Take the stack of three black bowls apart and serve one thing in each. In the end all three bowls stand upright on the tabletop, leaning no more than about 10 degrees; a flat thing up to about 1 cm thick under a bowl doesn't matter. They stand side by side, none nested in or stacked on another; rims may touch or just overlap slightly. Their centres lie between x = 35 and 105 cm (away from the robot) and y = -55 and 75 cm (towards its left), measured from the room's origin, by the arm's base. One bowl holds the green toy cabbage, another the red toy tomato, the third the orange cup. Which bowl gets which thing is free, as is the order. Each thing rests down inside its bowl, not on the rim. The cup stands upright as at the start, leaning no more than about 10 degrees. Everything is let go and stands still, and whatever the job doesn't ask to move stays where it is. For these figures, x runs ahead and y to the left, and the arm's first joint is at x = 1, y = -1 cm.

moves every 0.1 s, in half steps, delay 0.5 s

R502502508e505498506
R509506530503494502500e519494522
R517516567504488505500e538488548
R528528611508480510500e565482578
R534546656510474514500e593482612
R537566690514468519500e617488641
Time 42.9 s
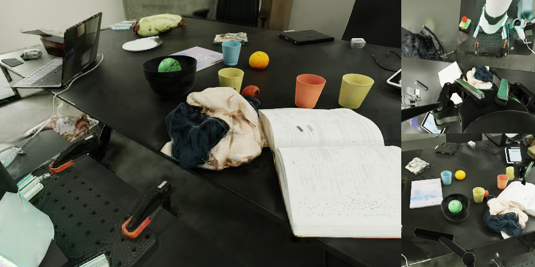C536 R494504350505595469417522552088e419414278

R538590717516466523500e634502662
R532612733518464527500e647520675
R525630740521464529500e653542680
R517598677515474525500e614540634
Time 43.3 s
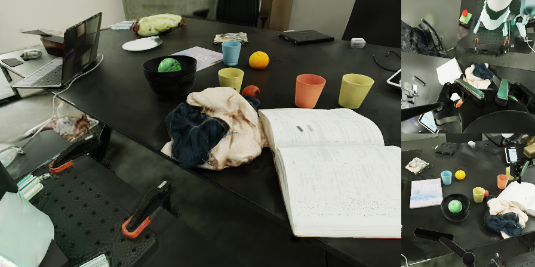C536 R497506360507596473413519546088e424413285

R512606673516476523500e612556630
R508610673520478524500e608570622
R501622683525478527500e608584622
R495630674525480527500e604594617
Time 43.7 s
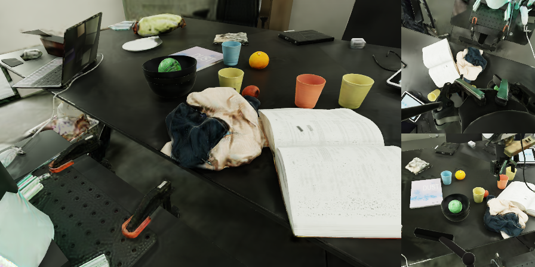C536 R501520390502598483405507531088e440414304

R494624654524484526500e593596605
R497604624520488521500e576586584
R500570589516492516500e554566556
R502534557510496510500e533540530
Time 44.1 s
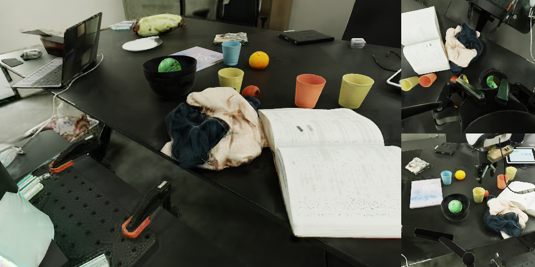C536 R501539417492599492402494518088e457423324

R503506534508498506500
R503492521507498505500
R503490514505500503500
R500492510
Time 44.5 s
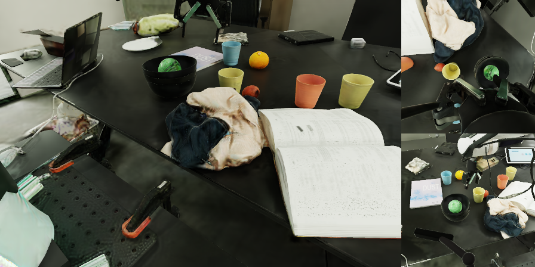C536 R499555432484599499402484512088e465432335

R500496507
R499498504
hold
hold
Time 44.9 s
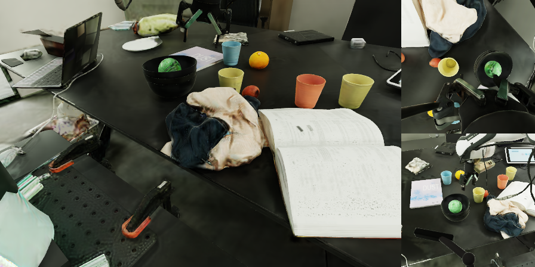C536 R500556436483599500402483511088e468435338

hold
hold
hold
hold
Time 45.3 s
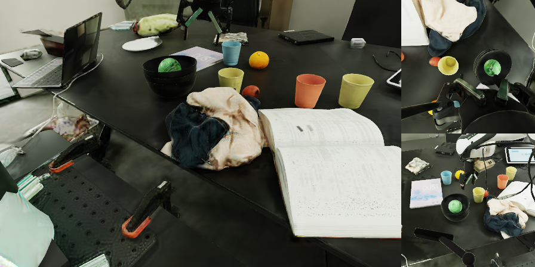C536 R500556436482598502402482511088e468436337

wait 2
R498506503500500500460
R496514509500500500460
R494526513500500500460
R491536516500500500462
R491548516501500498471
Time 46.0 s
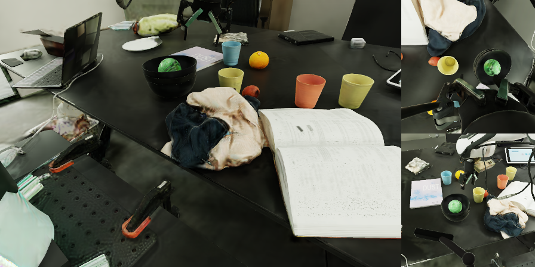C536 R500556437481598502402481511088e469436338

R490554515499500497481
R489560512499500497489
R490562510
R494556508
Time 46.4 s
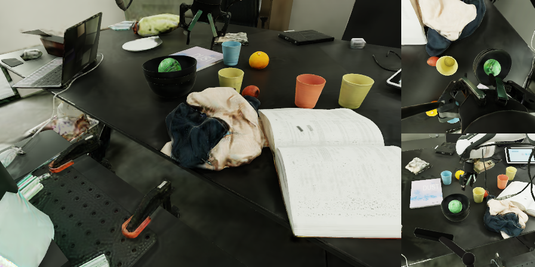C536 R499558437480598502403480511058e470437339

R498548506499500494500
R502534504500500493500
R505522503498500492500
R508512503498500492492
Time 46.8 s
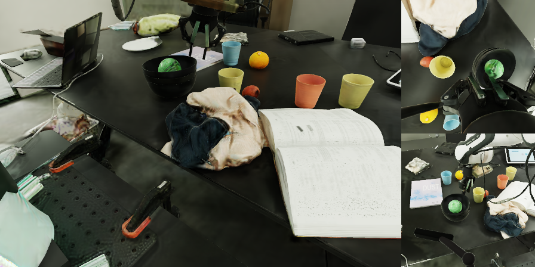C536 R496567439479598502403478510038e471441341

R509508501498500492492
R509506501498500492487
R510506500498500492493
R508506498498500492472
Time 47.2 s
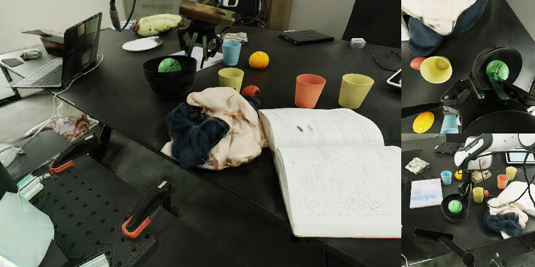C536 R495572439478597503403478510038e472443343

R508506498498500492477
R507506497497500493480
R504504498497500493490
R504502498
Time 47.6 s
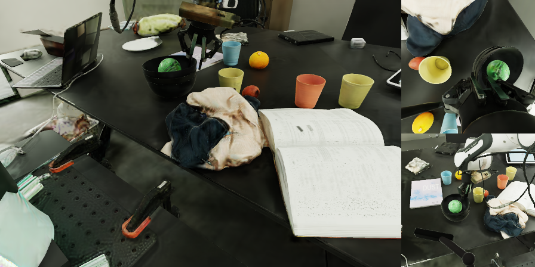C536 R495572439478597503403478510023e472444343

R505502496
R505502496
R505502496
R505502496
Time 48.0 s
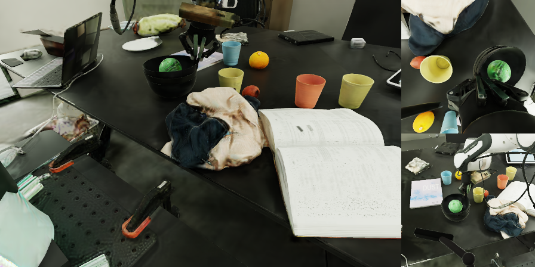C536 R495573440480598502402480510004e472444344

R505502496
R506502495
R506484495
R505464493
R505420493
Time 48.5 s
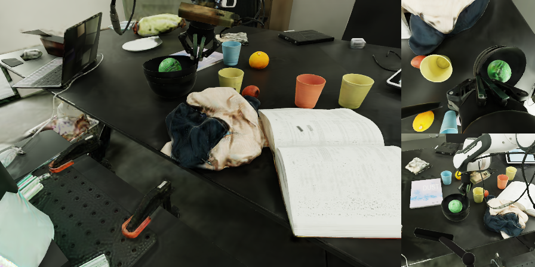C536 R495573440481598502402481510004e472444344

R503376495
R501384491
R495410487
R489446485
R484474484497500505497
R482486483495500507497
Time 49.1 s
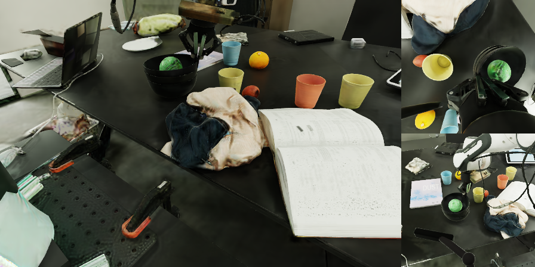C536 R497568441482598503402482510004e471442343

R482488483495500507497
R486486488498502506497
R488484492
R492486494
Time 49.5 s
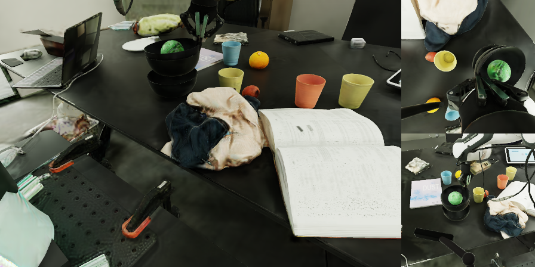C536 R498559441484599503402484510004e468438340

R496490495
R499494494
hold
hold
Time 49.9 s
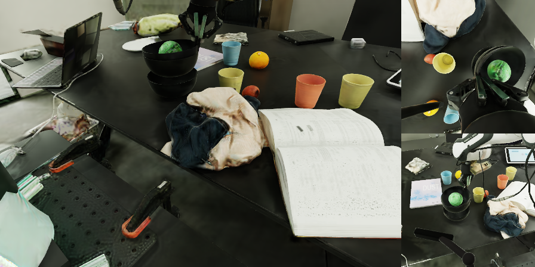C536 R496558440482598501402482510004e468437340

hold
R501502503
R501502506
R501502506
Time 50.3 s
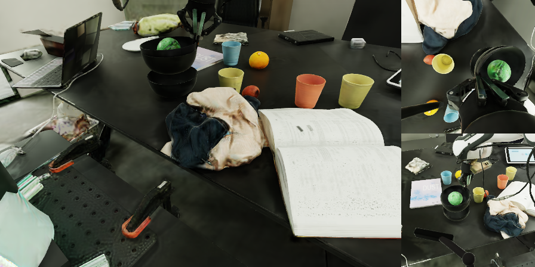C536 R496557439481598502402481511004e468436339

R502502504
R502502504
R502502504
R502502504
R502502504
R502502504
R502502504
R502502504
R502522504
R502544504
R502562504
R503576502
R503574502
R504566501
R507548500
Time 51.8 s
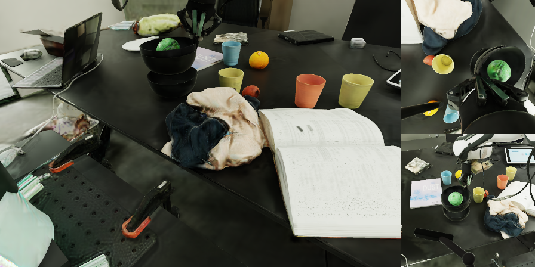C536 R496559439481598502402481511004e469438340

R507536500
R507522500
R507516500499498494497
R508514498499498494497
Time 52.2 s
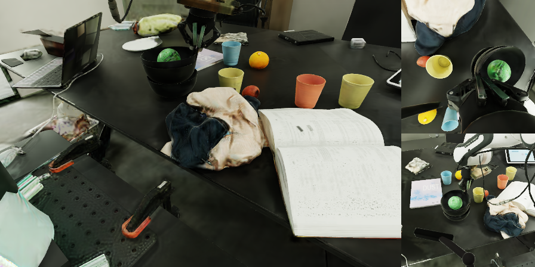C536 R495567439480598502403479511004e471441342

R508512498499498494497
R508512498498498496531
R507512497498498496531
R507512497498498496529
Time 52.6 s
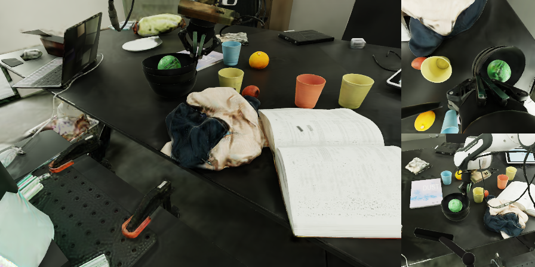C536 R495571439479598503403479511004e472443343

R507512497498498496520
R506512499498498496511
R504510501
R502506501
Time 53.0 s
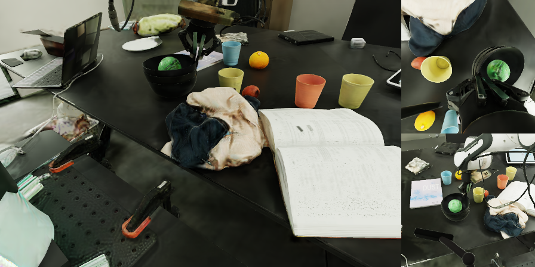C536 R495571439479598503403479511019e472443343

hold
hold
R501498503
hold
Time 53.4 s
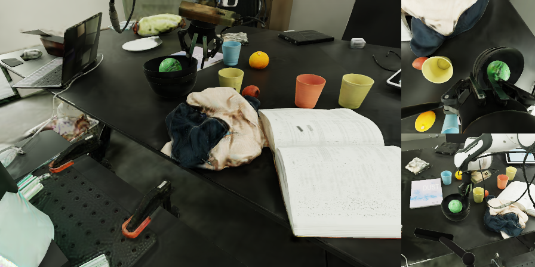C536 R496572439481598502402481510035e472443343

hold
hold
R500510500
R500520500
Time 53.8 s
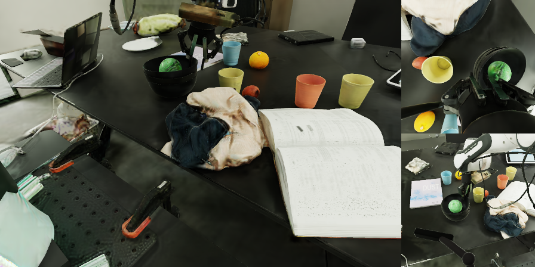C536 R496573439481598502402481510035e472443344

R500526500
R500528500
R501520503501500498491
R501512503501500498491
R501504503501500498468
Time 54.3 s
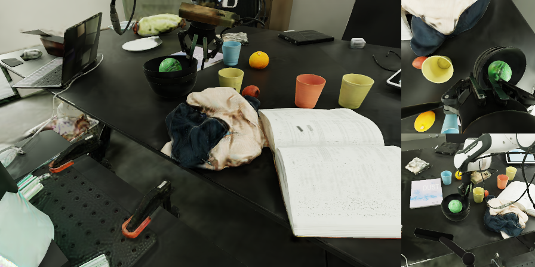C536 R496573439481598502402481510035e472444344

R502498501500500500475
R502498501500500500477
R502498501500500500487
R501500498500500500493
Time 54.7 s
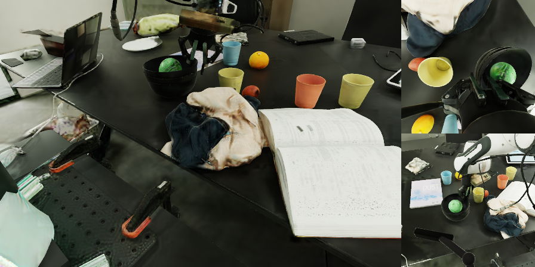C536 R496577439481598502402481510024e473445345

R501500498500500500493
R501500498500500500493
hold
hold
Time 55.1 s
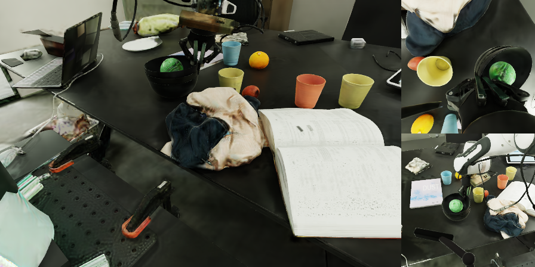C536 R496577439481598502402481510008e472446345

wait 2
R501500498500500500523
R501500498500500500523
R501500498500500500522
R498498499500500500513
R494498501
R494498501
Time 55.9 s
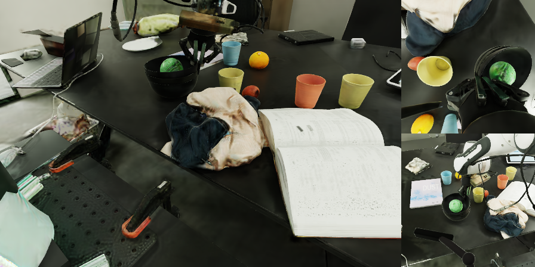C536 R496577439481598502402481510009e473446345

R494498501
R494498501
R496498499
hold
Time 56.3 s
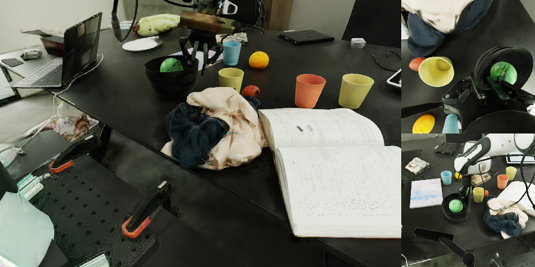C536 R496577439482598502402481510031e473446345

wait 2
R498488499
R498476499
R499470497
R499466497
R500474493
R498482489
R495490487
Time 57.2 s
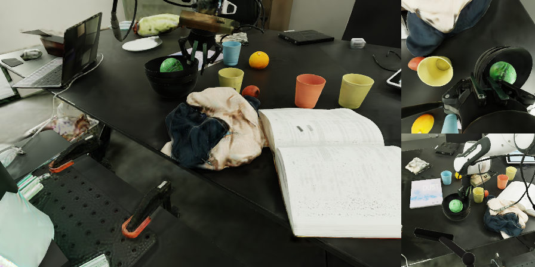C536 R496577440482598502402481510031e472445345

R496492485
R494494484
R496494488
R497494491
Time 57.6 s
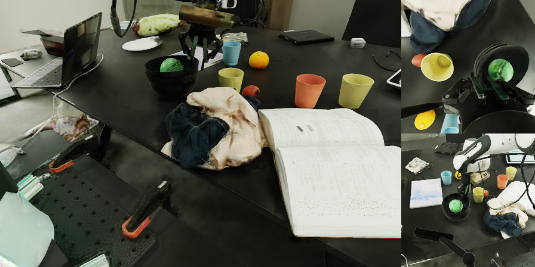C536 R497573441483598504402483510031e472444345

R499494494
R499496497
hold
hold
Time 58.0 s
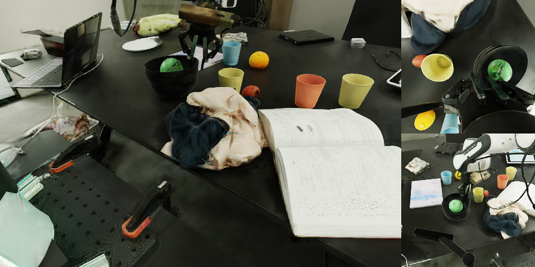C536 R496573440482598502402482510031e472444344

hold
hold
hold
R499502504500500500493
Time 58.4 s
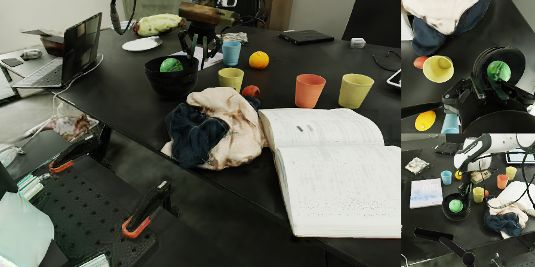C536 R496572439482598502402482510031e471443344

R501502506500500500493
R501502506500500500472
R501502506500500500477
R501502506500500500479
R501502506500500500489
R501502506
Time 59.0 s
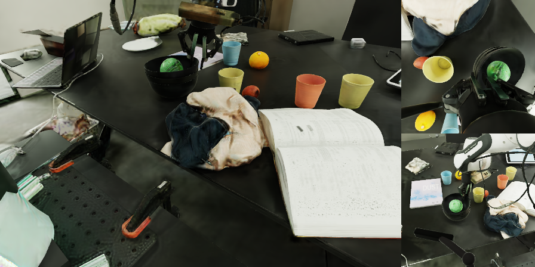C536 R496572439482598502402482510023e471443344

R501502506
R501502506
R501502506
R501502506
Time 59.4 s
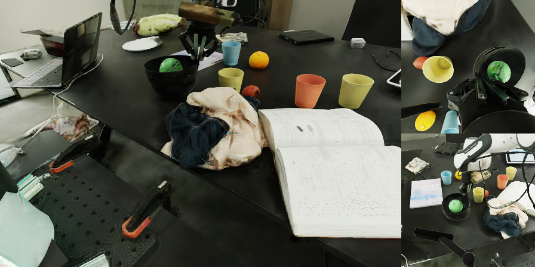C536 R496572439482598502402482510004e471443344

R502502504
R502502504
R502484504
R501464503
R501420503
R500380500
R498390496
R495420489
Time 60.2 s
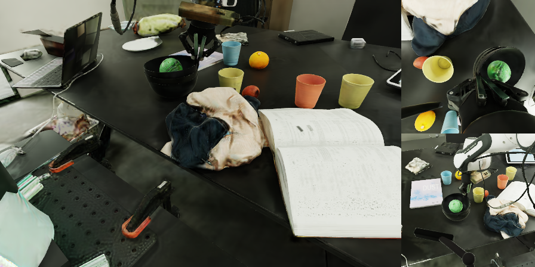C536 R496572439482598502402481510004e471443344

R493458485
R494488484
R494500484
R494500484
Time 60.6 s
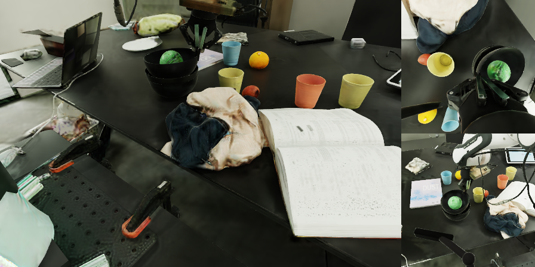C536 R497560442482598502402482510004e470440342

R497498486
R500494490
R502492494
R499490497
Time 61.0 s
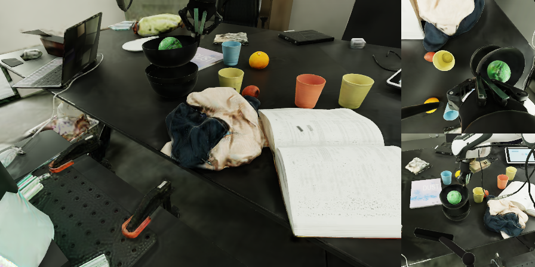C536 R496557441482598501402482510004e468438340

R500494500
hold
hold
R501504503
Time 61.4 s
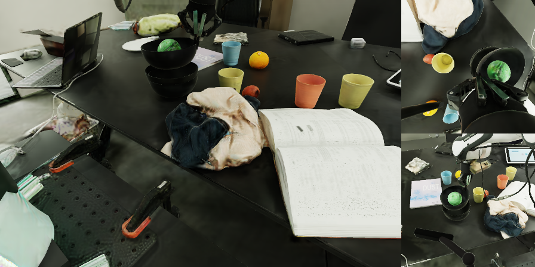C536 R496557440481598501402481510004e468437340

R502504504
R502502504
R502502504
hold
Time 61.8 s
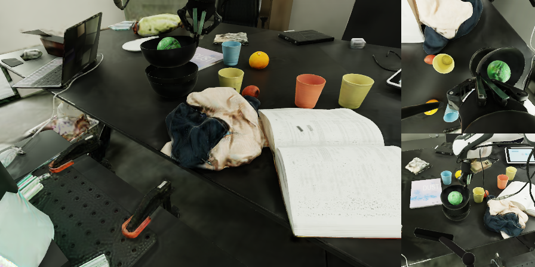C536 R496556439482598501402482510004e468436339

hold
hold
hold
hold
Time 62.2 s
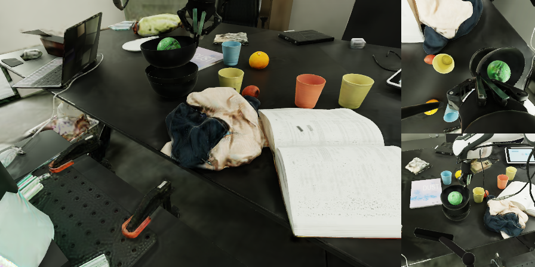C536 R496556439482598502402482510004e468436339

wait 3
R487500515
R476498527
R457494548
R445492566
R447494568
R441496571
R444498571
R443500573
R459502557494500498497
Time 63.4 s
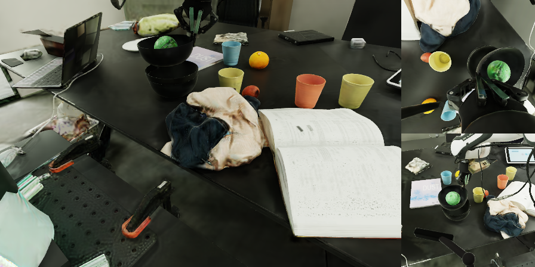C536 R491555443481598503402481510004e467437341

R458508558492500497497
R458516558492500497497
R452520567493500495497
R463520554493500495497
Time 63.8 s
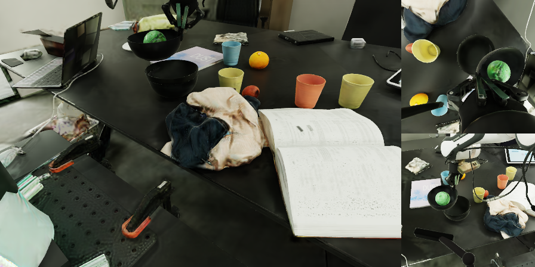C536 R480554455480598505403480510004e464440346

R464534553493500495497
R466548550492500494497
R468556551492500494497
R476576542493498493497
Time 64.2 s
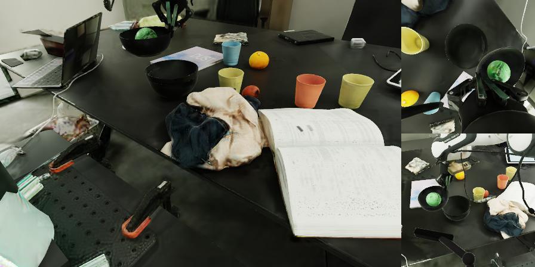C536 R473555463479598505403479510004e463445350

R487590533493498493497
R499602523493500493497
R508596517496500492497
R514584515497500491497
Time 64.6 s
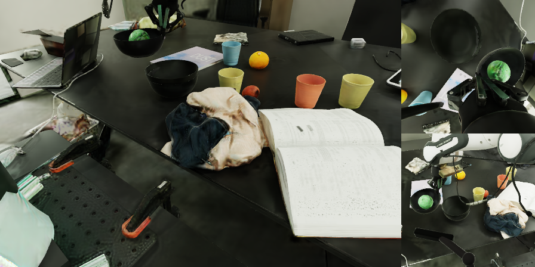C536 R465560471478598505403478510004e461452357

R514560512498500489497
R514540512500498490497
R512522511500498490497
R512514508498498489497
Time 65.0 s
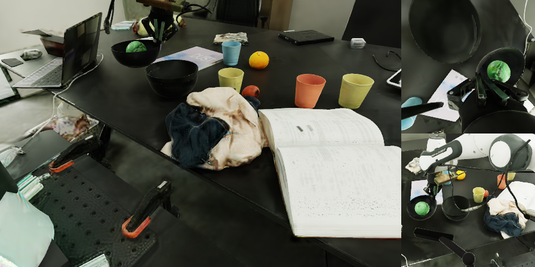C536 R462574473477597502403477511004e461460361

R511510505497498491497
R511510505497498491497
R512512503497498491529
R511512502497498491529
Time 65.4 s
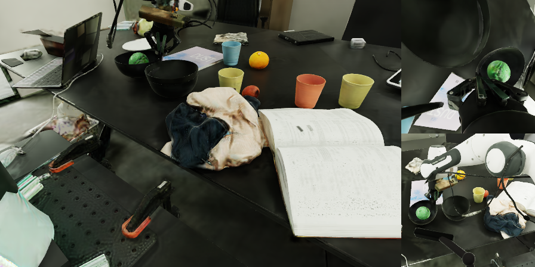C536 R462579473477597503403477511004e462465363

R511512502497498491527
R507510500497498491518
R504508498497498493509
R502506497
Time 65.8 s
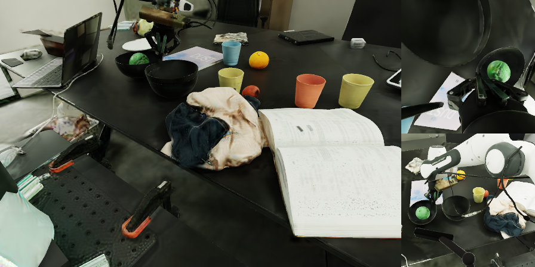C536 R463579474478597503403477511010e461465363

R502502497
R504500498
R502498497
hold
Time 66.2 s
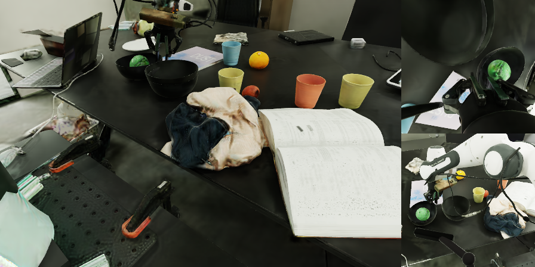C536 R463581475481598502402481510033e460466364

R498498496
hold
hold
R501480496
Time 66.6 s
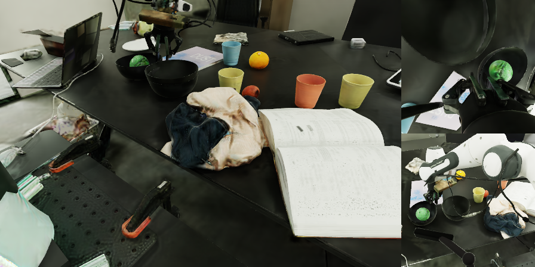C536 R464581475482598502402482510032e460466364

R502464494
R520434477
R537408457
R553410437
R558422419
R556442407
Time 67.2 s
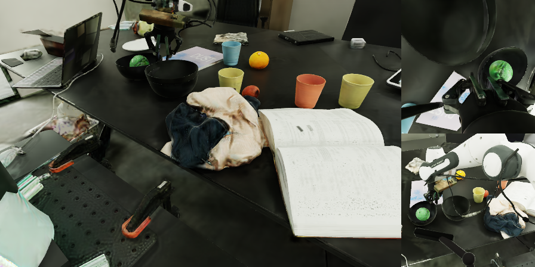C536 R464580475482598502402482510032e460465364

R534462419498498506500
R528474420500496507506
R528480420501496506506
R538480417503496507505
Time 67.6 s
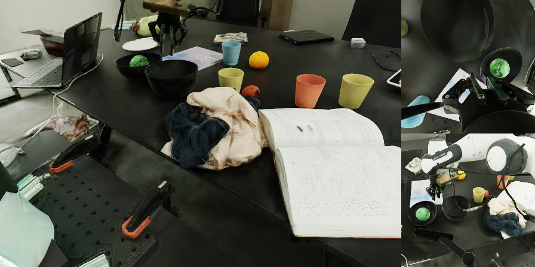C536 R472570471484599502402484512032e462459360

R530482431505498506500
R535480432505498506500
R533482433507498505500
R532484435507498505500
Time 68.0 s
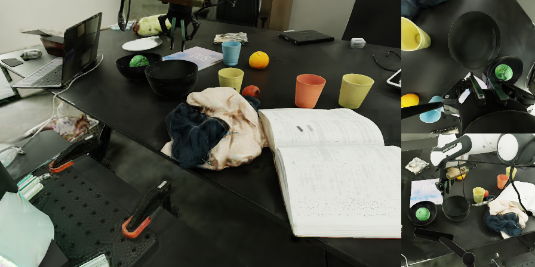C536 R482566460484599500402484512038e466451354

R529484440508498506500
R515486457508498506500
R510490464509498504500
R506494470508498503500
